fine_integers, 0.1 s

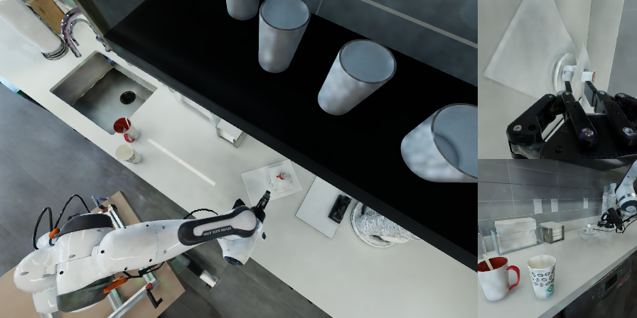R 758 -272 95, 79 28 -55, 52 18 84, 26. Camera 593 -266 982, 19 23 -95, 78 -63 0
75772,-27192,9456,13700,19287,10413,2574

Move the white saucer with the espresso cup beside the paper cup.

76634,-28588,7510,14255,19335,9907,2476
